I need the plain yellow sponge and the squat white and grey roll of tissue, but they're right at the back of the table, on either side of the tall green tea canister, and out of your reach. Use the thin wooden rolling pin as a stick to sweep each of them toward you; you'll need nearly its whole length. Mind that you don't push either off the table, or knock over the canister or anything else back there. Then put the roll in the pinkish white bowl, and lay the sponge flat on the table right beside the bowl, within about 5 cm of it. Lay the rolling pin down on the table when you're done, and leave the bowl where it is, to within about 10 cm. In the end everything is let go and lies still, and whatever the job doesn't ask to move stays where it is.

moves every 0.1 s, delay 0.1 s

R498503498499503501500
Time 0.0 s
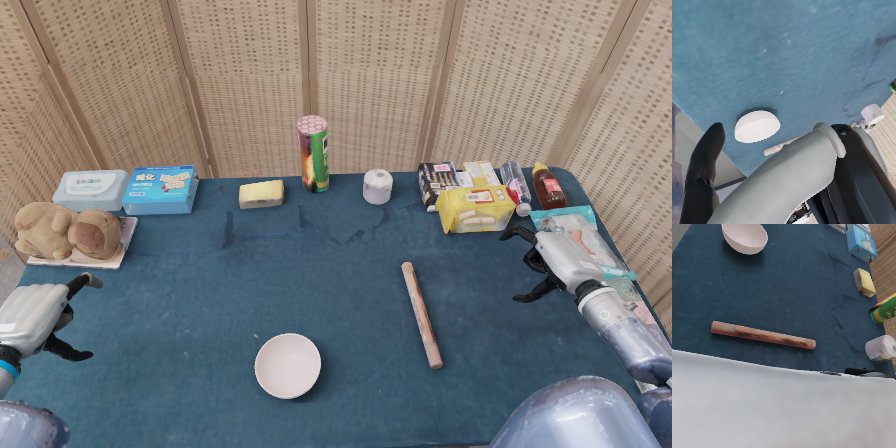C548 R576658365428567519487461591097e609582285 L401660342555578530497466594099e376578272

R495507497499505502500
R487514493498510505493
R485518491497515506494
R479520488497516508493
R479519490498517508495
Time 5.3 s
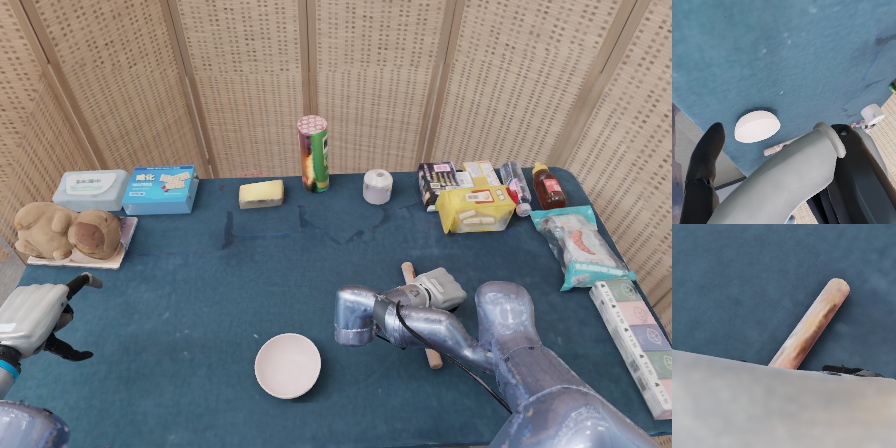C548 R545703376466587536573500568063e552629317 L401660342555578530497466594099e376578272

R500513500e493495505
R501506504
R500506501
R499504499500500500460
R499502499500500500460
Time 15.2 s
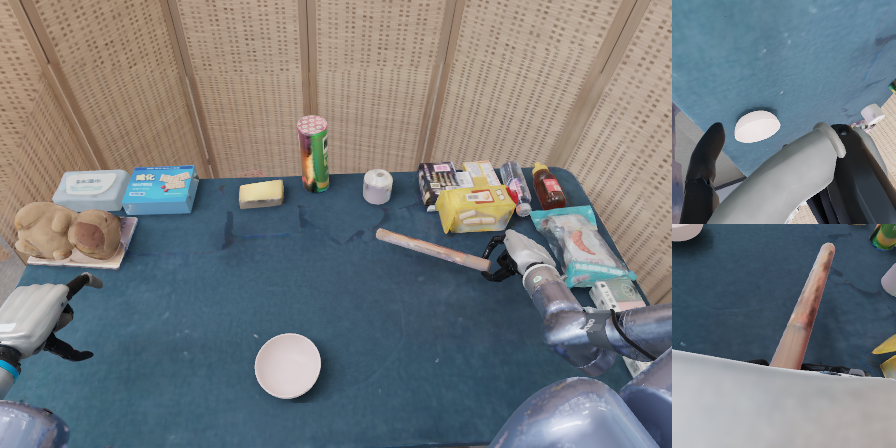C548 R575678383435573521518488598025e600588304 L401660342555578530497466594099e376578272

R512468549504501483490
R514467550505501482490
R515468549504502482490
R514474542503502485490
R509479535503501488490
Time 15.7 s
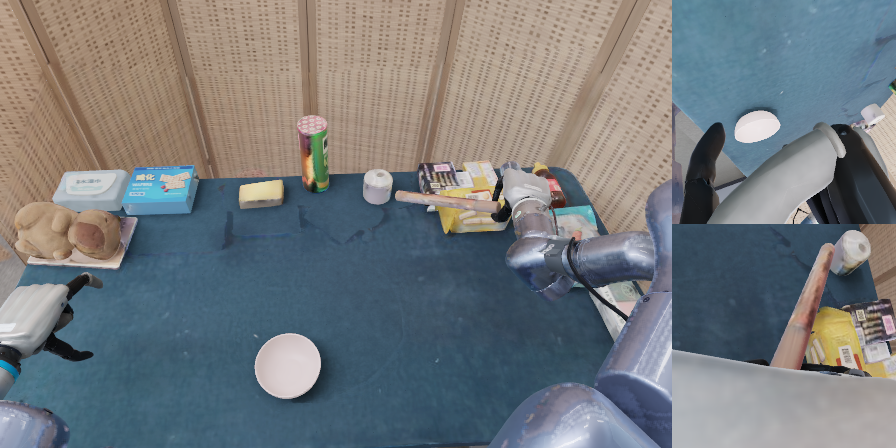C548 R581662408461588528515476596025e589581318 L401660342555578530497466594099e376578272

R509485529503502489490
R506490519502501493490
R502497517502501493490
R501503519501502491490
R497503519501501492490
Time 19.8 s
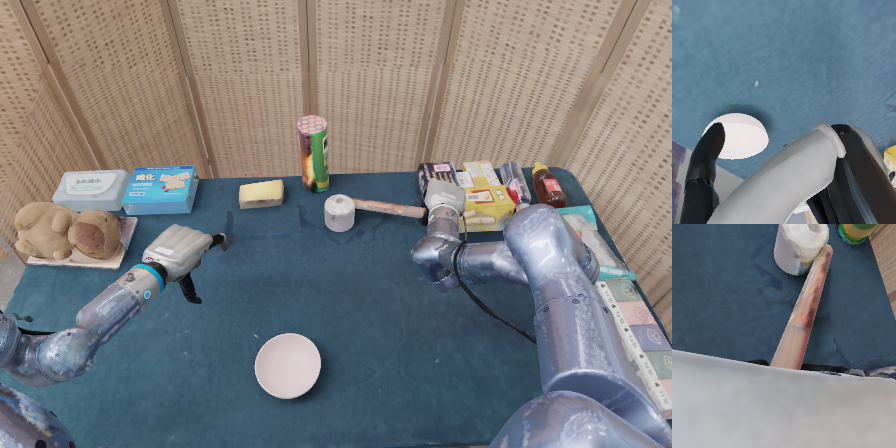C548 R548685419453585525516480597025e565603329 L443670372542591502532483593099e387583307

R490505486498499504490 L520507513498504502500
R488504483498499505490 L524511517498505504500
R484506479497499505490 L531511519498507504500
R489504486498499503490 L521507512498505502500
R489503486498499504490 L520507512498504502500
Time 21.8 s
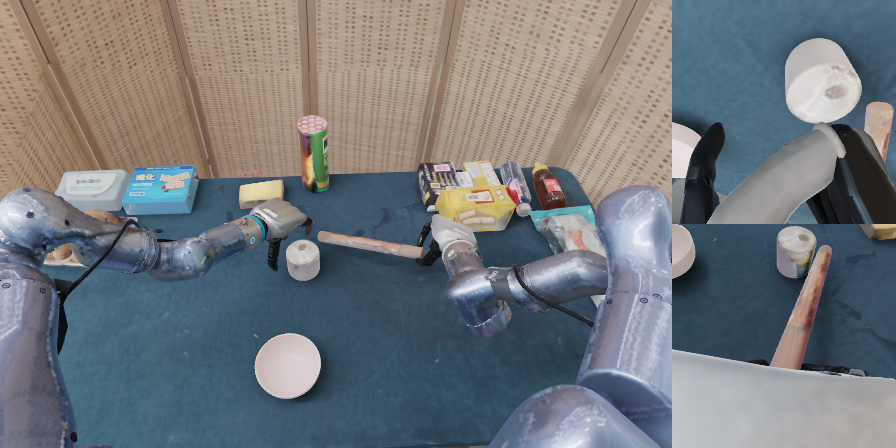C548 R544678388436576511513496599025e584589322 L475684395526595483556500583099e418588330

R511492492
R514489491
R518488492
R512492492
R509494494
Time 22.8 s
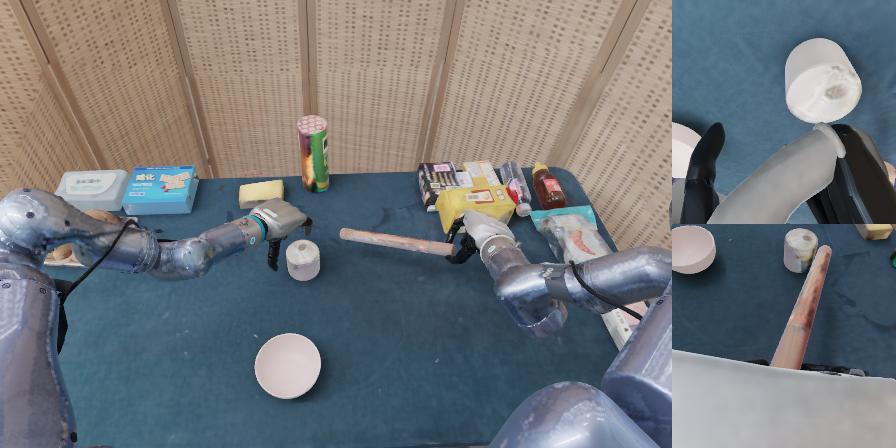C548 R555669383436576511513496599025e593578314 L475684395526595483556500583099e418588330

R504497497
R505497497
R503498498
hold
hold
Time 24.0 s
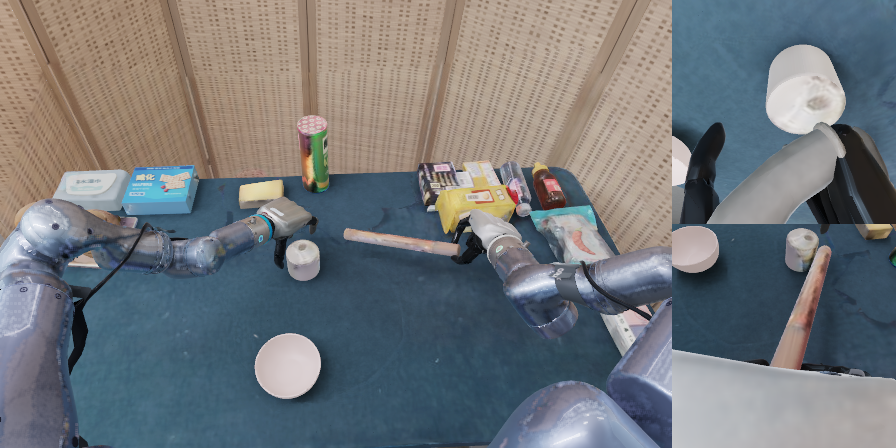C548 R557668382436576511513497599025e594577312 L479689401526595483555500584099e422595330

L507527504
L501524500
L500518499
L500508500500501501460
L500502500500501501460
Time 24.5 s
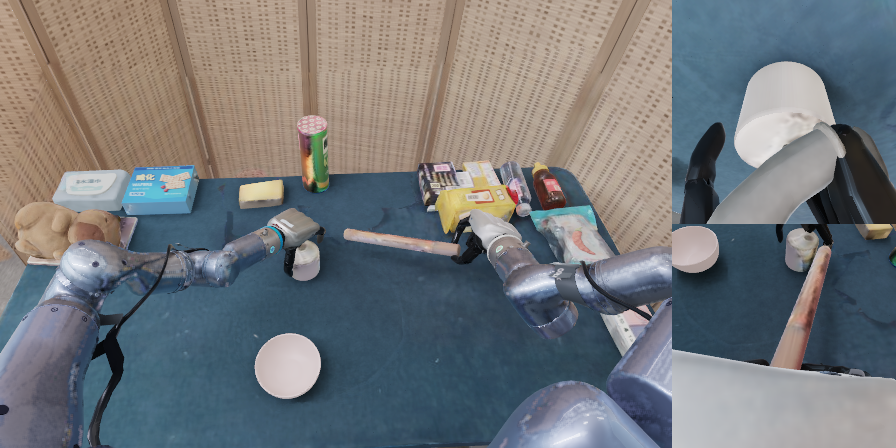C548 R557668382436576511513497599025e594577312 L481700402526595482555500583087e426608328

L500499501501500500460
L501499501501500500460
L501500500500500500460
L501500500500500500460
L501499501500500500460
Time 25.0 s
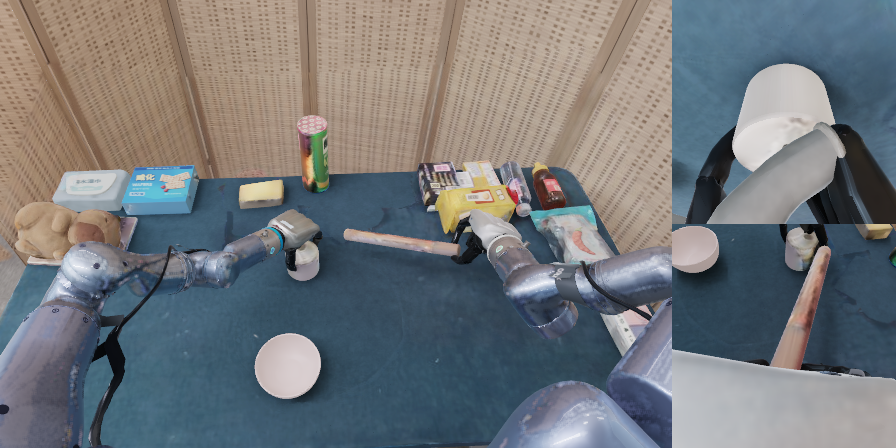C548 R557668382436576511513497599025e594577312 L481700402526595482556500583058e426608328

L500493501
L500487500
L500474501
L500466501
L500462503
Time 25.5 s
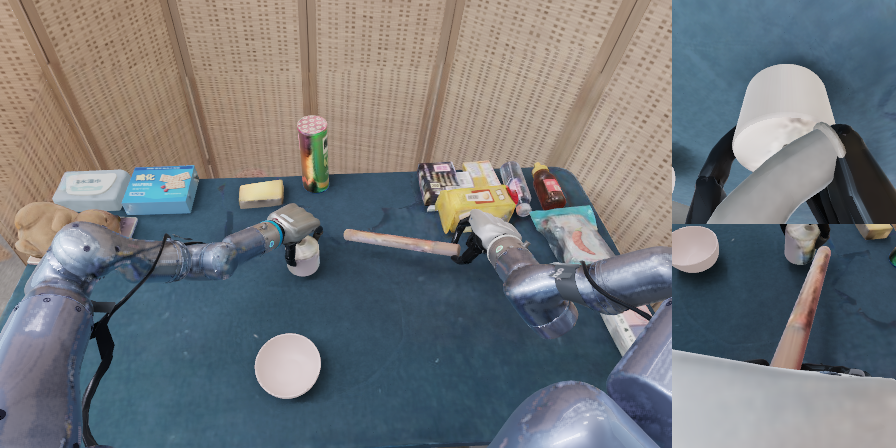C548 R557668382436576511513497599025e594577312 L482693402525595482556501583058e426601330

L499463502
L500479501
L499494501
L499501498
hold
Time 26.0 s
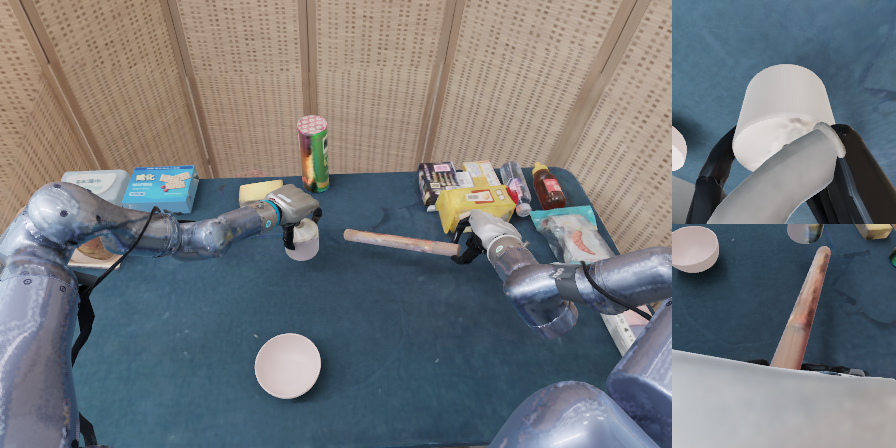C548 R557668382436576511513497599025e594577312 L482682403526595483556500583058e425588332

hold
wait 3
L499500491500502500490
L498500483500503500490
L497500474500504500490
L496499469501505500490
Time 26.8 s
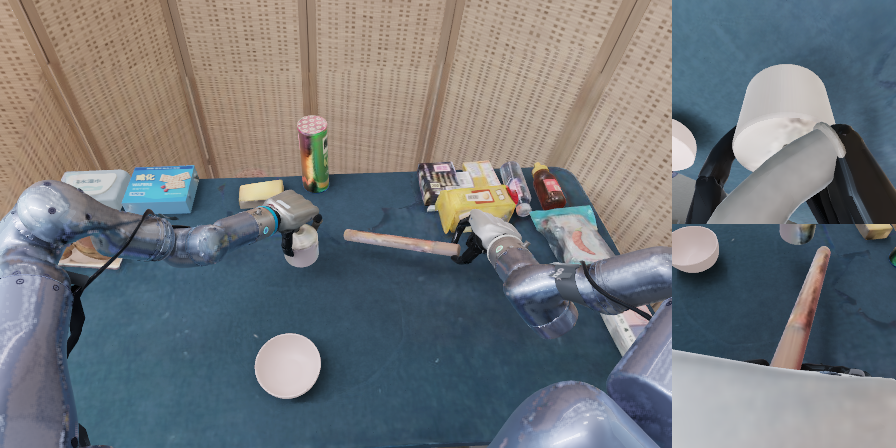C548 R557668382436576511513497599025e594577312 L481682397525595481558501581058e422587332

L495500468500505500490
R498503499499498502490 L495500468500505500490
R496507499499497503490 L495499467501506500490
R497510499500497502490 L496500465500506500490
R497507499 L497500478500503500490
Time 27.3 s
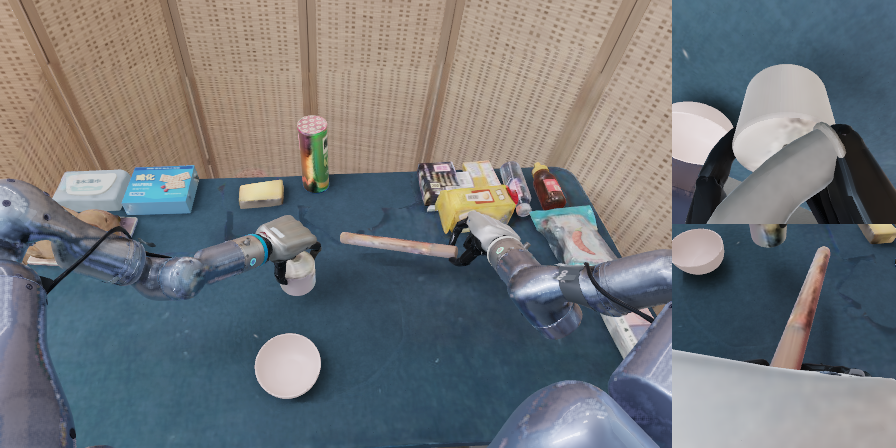C548 R555670381434574508509498600025e595578311 L480682379522595479567501574058e414584329

R494513498499496503490 L497499478501503499490
R490520497500492505490 L496498471501505499490
R490525495499491505490 L496501464500506500490
R496518497499495503490 L497500478500504500490
R495517498500495504490 L497499478500503500490
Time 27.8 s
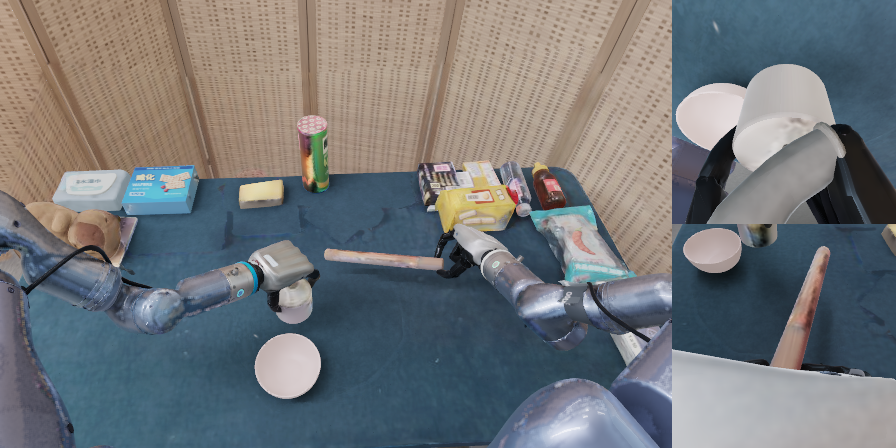C548 R550678380428570499497498600025e598586308 L479682364521595477573500569058e409584326

R489522498500492505490 L496499471501505500490
R489528495498491505490 L497501463499506500490
R495518499499494503490 L497500478500503500490
R496521499500494504490 L497501478500503499490
R488527498500490507490 L496504471500505499490
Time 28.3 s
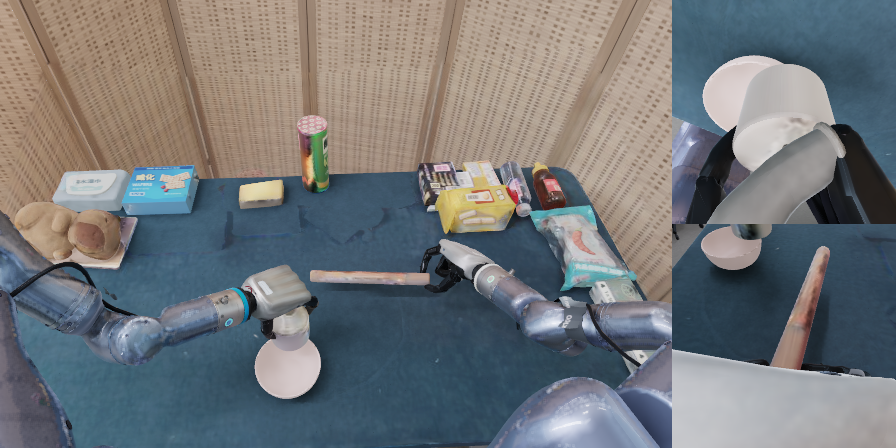C548 R544687378423563488482497598025e600598304 L478682351519595476578500563058e405585324

R493530496498493505490 L497506470499505500490
R502531501499496502490 L499514480500503500490
R496532501500494503490 L500522486
R500524500500496500490 L499516492
R505517502 L500516498
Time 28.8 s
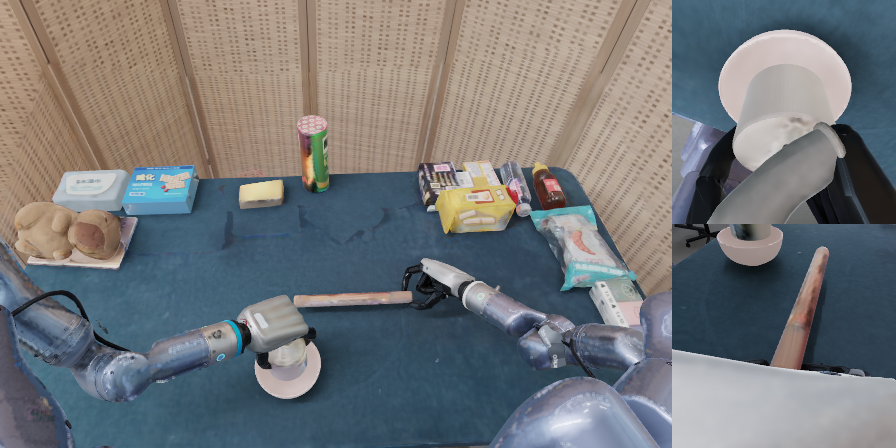C548 R538701376420555476469497595024e595613303 L477688340517595474581501558058e402593321

R501517501 L501522502
R499516499 L501521499
R501509501 L501514499
R501504501501499500528 L501507499500501500532
R500502499500499500528 L500502499500501500532
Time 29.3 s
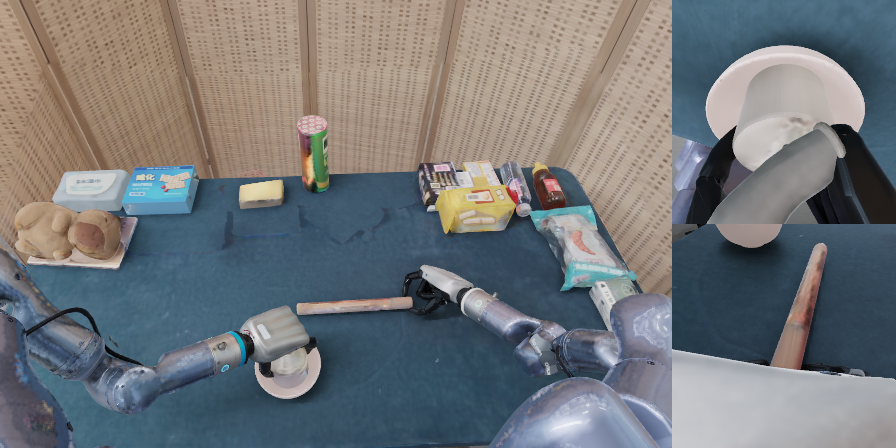C548 R539707376420555476469496595025e591617305 L477697340517595475581501558058e403600320

R501501500500500499516 L501500500500501499521
R500501500500500500505 L500500500500500500506
hold
hold
hold
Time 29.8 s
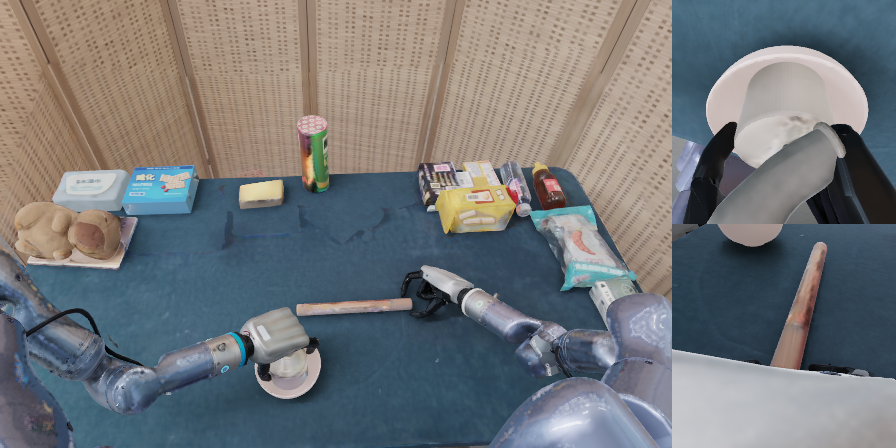C548 R539708376420555476469496595040e591617305 L477697339517595474582501558077e403599320

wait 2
R501493500 L500494501
R503486500 L500487501
R510471500500500500516 L501476502500499499500
R515461499500500501516 L501468503499498498500
R516461500500500501531 L502473508498496497496
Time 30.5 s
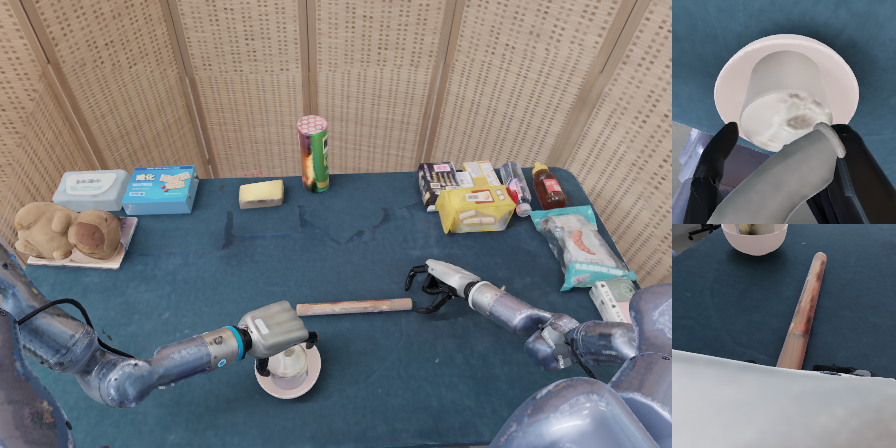C548 R542700376421556476468496595050e595610305 L477690340518595474581500558077e402595320

R514467498500500501526 L502482511497494495500
R516470497500500500513 L502486512496493495500
R510480498500500500505 L501491508497495497500
R511480498499500500519 L503497515496493495500
R514473498499500501519 L506500523494490492500
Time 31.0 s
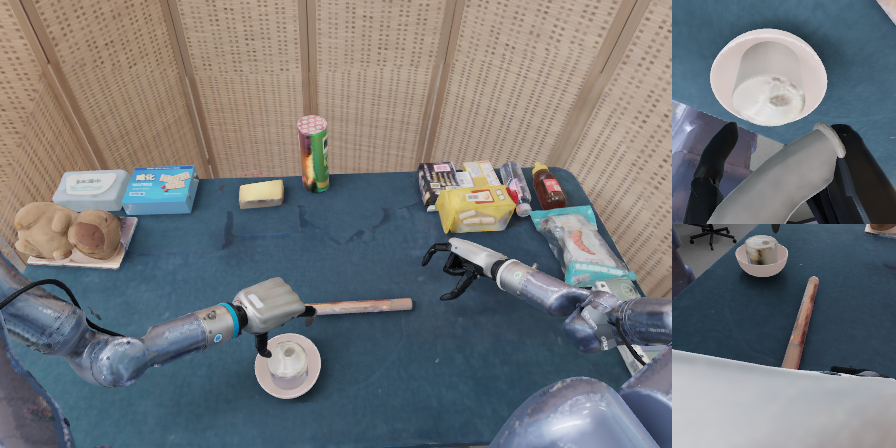C548 R550684376420556476468496595080e601596303 L478682345529591471574497567077e400588320

R512478501501500500510 L503501521496492495500
R503493498 L504503521495491494491
R499500498 L506505528493488491491
L505509532493486490491
L505514529492486490495
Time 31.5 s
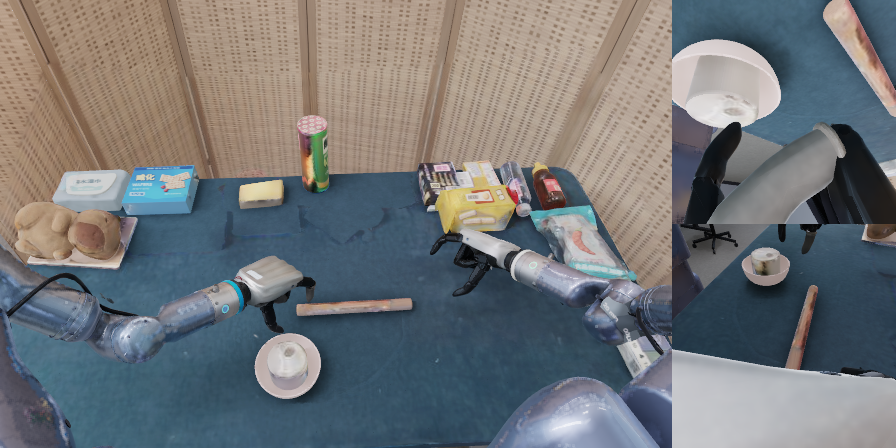C548 R553678376420555476468496595090e602589303 L480683359548582470559495581069e401592320

L505520524492487491492
L504522519493488492494
L502517510495492494500
L501514509496493495495
L502513510497493496495
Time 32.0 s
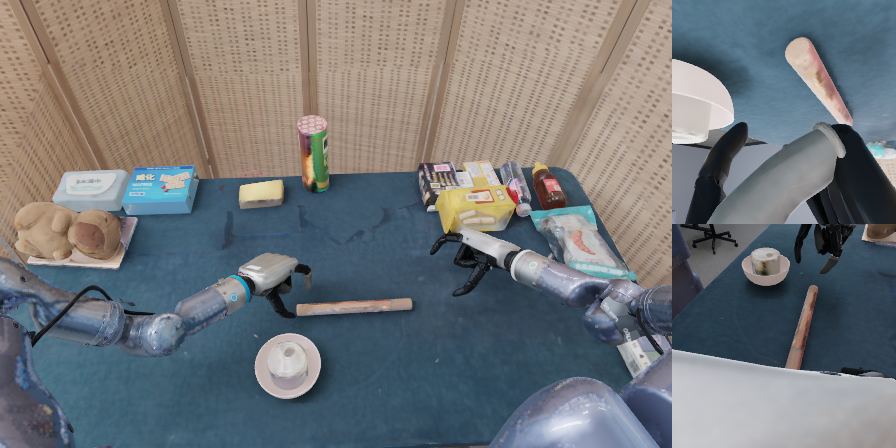C548 R553678376420555476468496595091e602589303 L482692369566570473540497591058e403604319

L502513508497495496500
L502510506497496496500
L500509505498496498500
L501505503498497498500
L500504502498498498500
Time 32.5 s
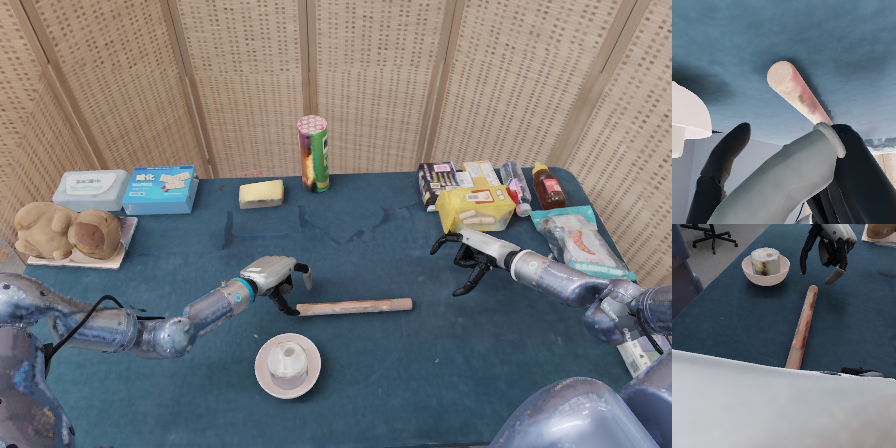C548 R553678376420555476468496595091e602589303 L482697373572565476532499595055e406610318

L500505503499498499500
L501506503499498499500
L501505503498497498500
L501505503499497498500
L500504501
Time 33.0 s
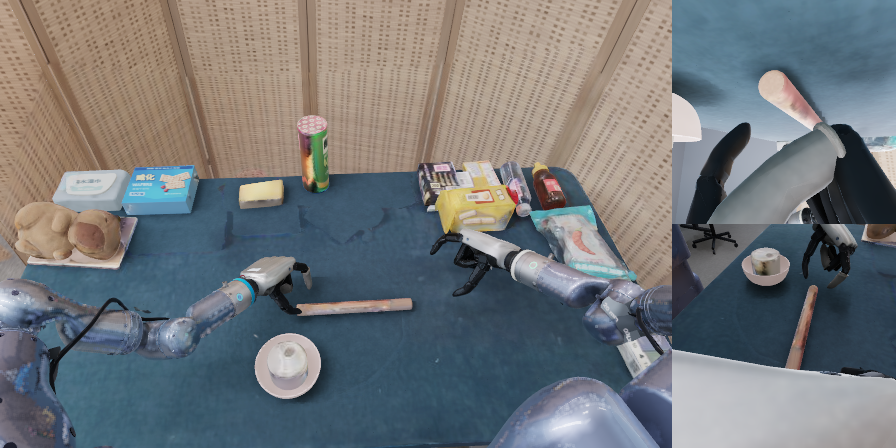C548 R553678376420555476469496595091e602589303 L483699375575562478528500596054e407613317

hold
hold
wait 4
L500503499499500498500
L500506498498499496500
L500513495498498495500
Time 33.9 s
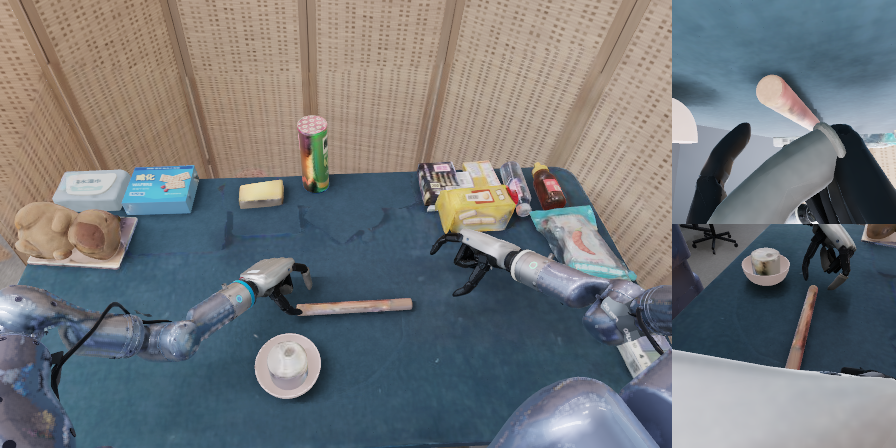C548 R553678376420555476469496595091e602589303 L483700375578559479527500596054e408615316

L500516494498498494500
L500516495499499496500
L499515498
L500510498
L500507499
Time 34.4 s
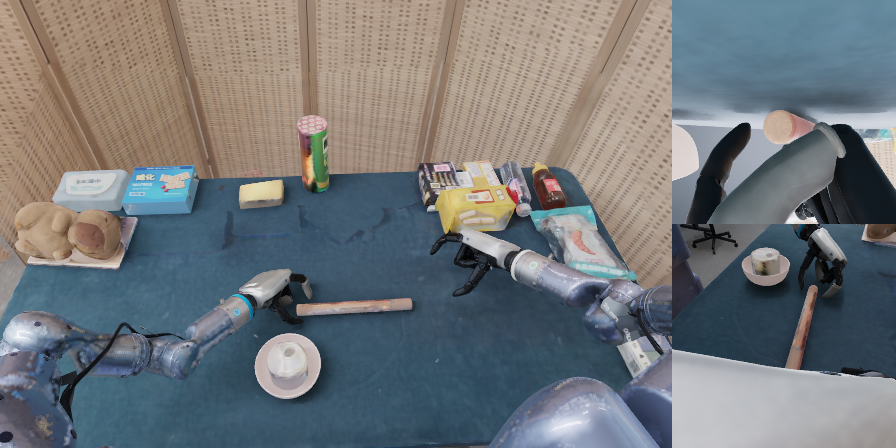C548 R553678376420555476469496595091e602589303 L483707374583553480524500597054e410622312

L500504499500500500460
L500502499500500500460
L501500499500500500477
L500500500500500500480
L500500500500501500480
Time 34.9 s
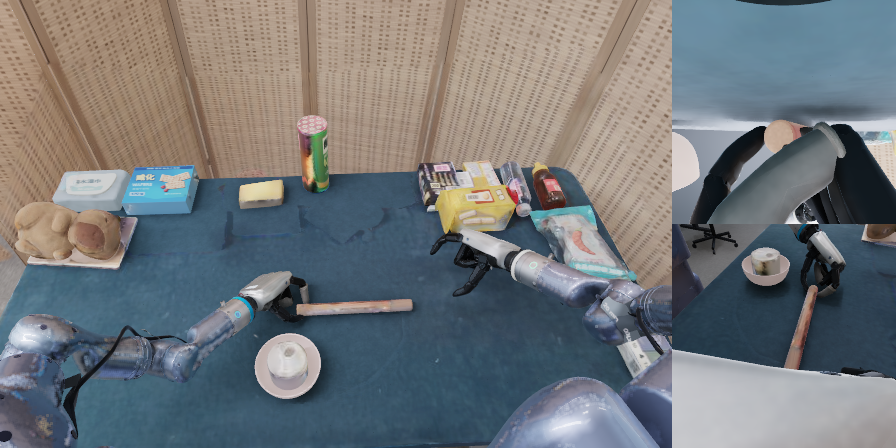C548 R553678376420555476469496595091e602589303 L483708374583553480523500597025e410623312

L500500499500501500480
L500494500
L500487500
L500473501
L500463501
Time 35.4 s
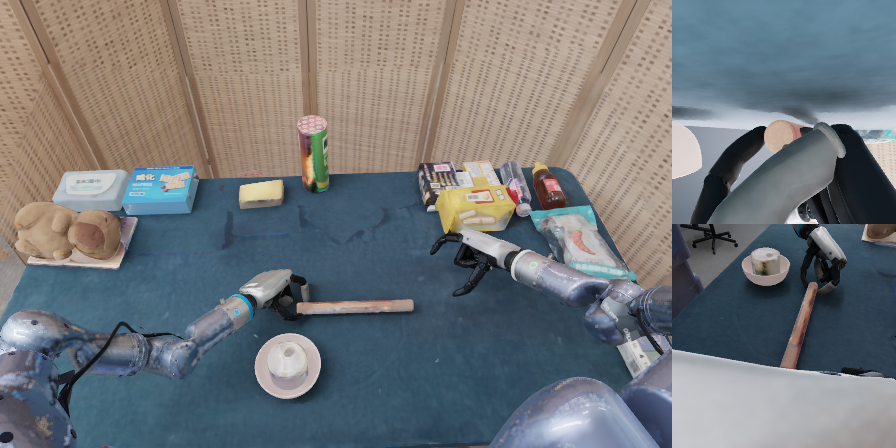C548 R553678376420555476469496595091e602589303 L483704373582554479525500597025e408620312

L500458502
L499458502
L500475503
L500492502
hold
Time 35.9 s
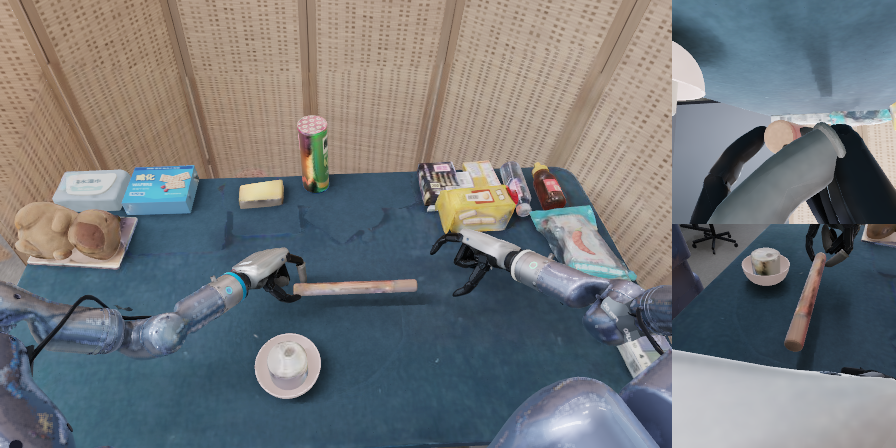C548 R553678376420555476469496595091e602589303 L482688373582553479524500597025e401608315

hold
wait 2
L494497505501499502490
L488495510502498504490
L479491516503496506490
L474490518503496508490
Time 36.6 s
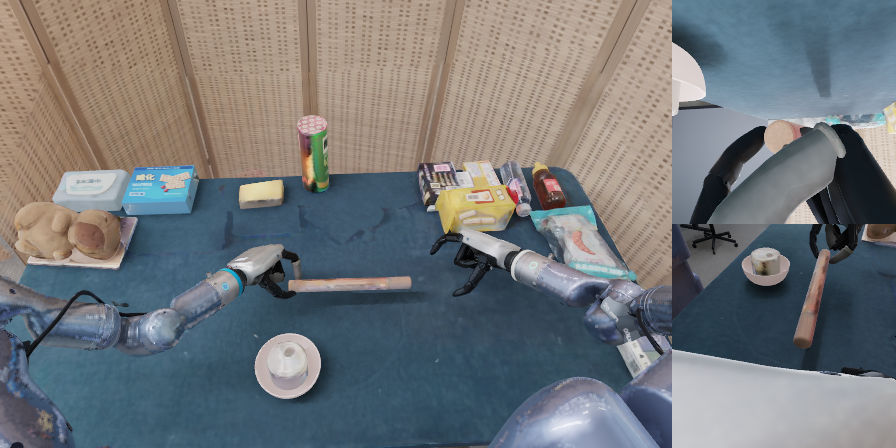C548 R553678376420555476469496595091e602589303 L479687376580557482522500597025e401606316

L475490518503496507490
L476490517503496507490
L474490517504496508490
L472488520504496508490
L483492513502498504490
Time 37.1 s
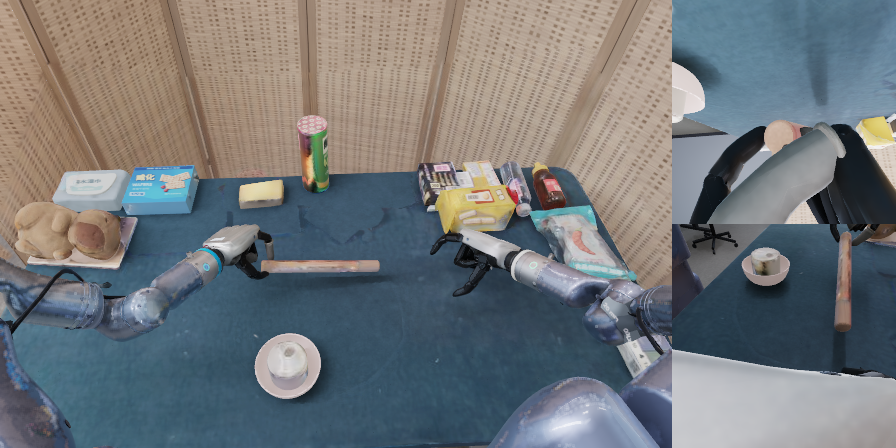C548 R553678376420555476469496595091e602589303 L464682385572569491516497599025e399596318

L483493513502498505490
L477492515503497507490
L472488520504495508490
L482493512503497505490
L483492513503497505490
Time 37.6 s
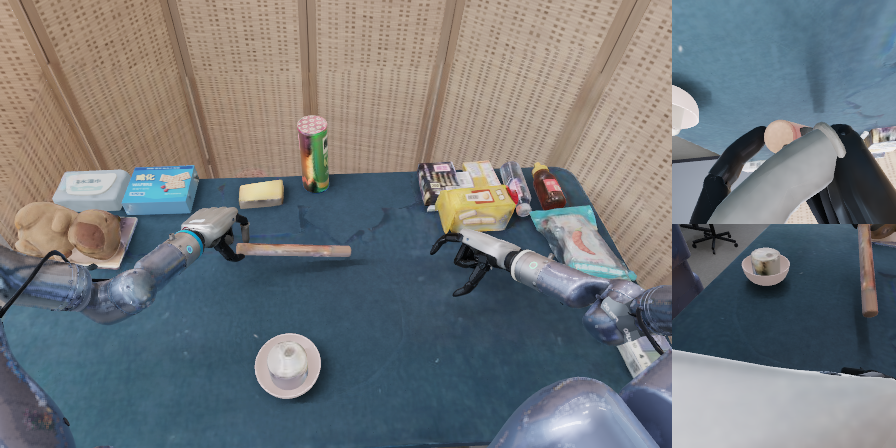C548 R553678376420555476469496595091e602589303 L453678392563577498511493599025e399589319

L476491516503497507490
L471488521504496508490
L482493514503497505490
L483493513503497505490
L476491517503497508490
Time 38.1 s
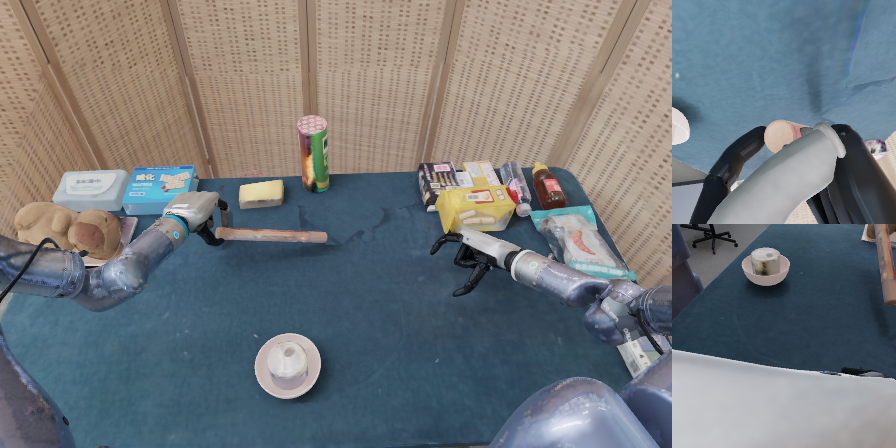C548 R553678376420555476469496595091e602589303 L442674399554584505507490599025e400584320

L470487522504496509490
L482492513503497505490
L483493512502497505490
L476492516503497507490
L471488521505496508490
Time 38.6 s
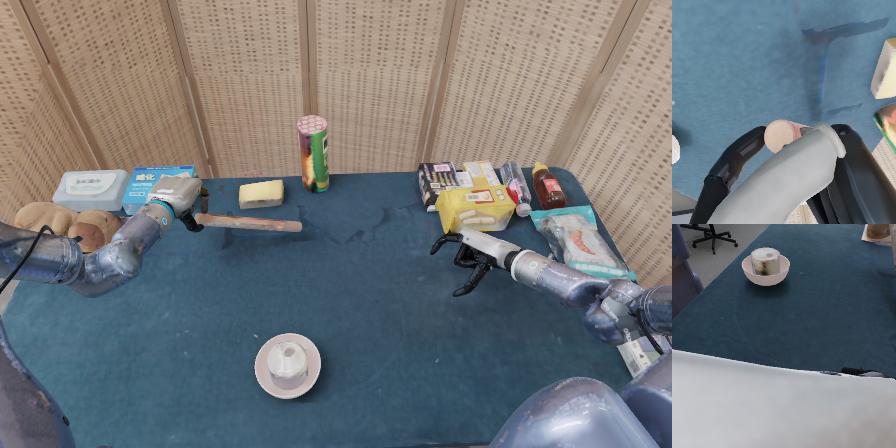C548 R553678376420555476469496595091e602589303 L430670406543590512503486599025e401581321

L482493513503497505490
L483492513502497505490
L476490517503497507490
L471487521505496508490
L482493513503497506490
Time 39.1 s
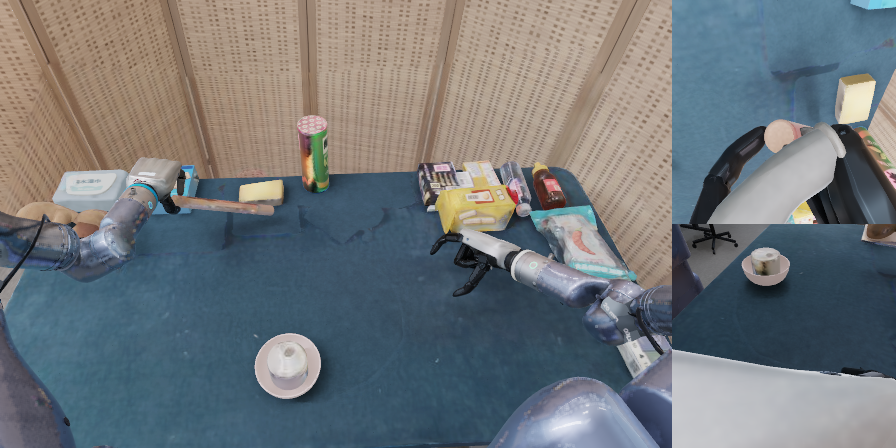C548 R553678376420555476469496595091e602589303 L417665414530593520499480598025e403580322

L484494512502498505490
L478492516503497507490
L471489520504496509490
L484494513502498505490
L486495510502498504490
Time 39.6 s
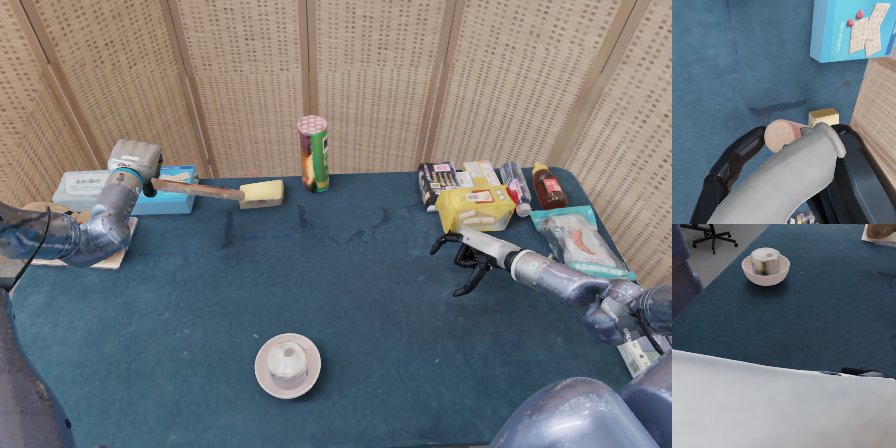C548 R553678376420555476469496595091e602589303 L405660422517595526496475597025e405581324

L485495511502498505490
L484494512502497505490
L488495510502498503490
L491497507502499502490
L493498505
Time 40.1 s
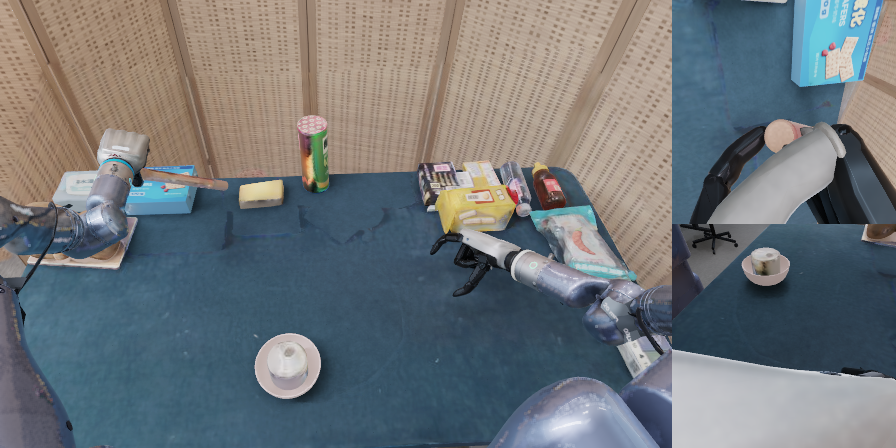C548 R553678376420555476469496595091e602589303 L398658427509595529495471596025e407583325

L494499504500499502490
L494499504500499502490
L496498504501499502490
L496498503
L496498504
